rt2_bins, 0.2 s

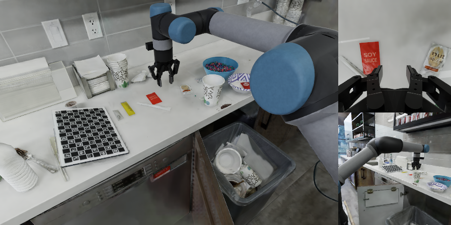R 837 153 76, 0 0 -100, -11 -99 0, 43. Camera 179 514 524, 67 -38 -64, -52 -85 -5

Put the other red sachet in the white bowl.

0 128 138 126 128 128 129 125
